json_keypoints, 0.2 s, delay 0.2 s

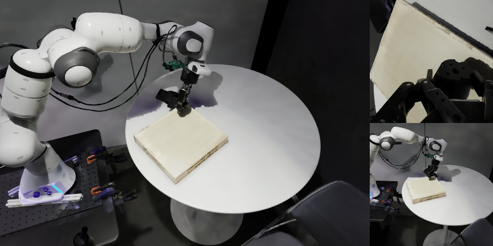R 591 41 115, -40 -24 -88, 53 72 -44, 58. Camera 341 -648 837, 24 61 -75, 93 -36 0
{"arm": {"points": [639.2, 69.8, 221.1, 570.0, 12.6, 132.5, 611.2, 68.8, 98.1]}}

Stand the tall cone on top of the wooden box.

{"arm": {"points": [602.9, 20.3, 214.4, 518.9, 3.0, 128.3, 534.0, 35.3, 115.5]}}
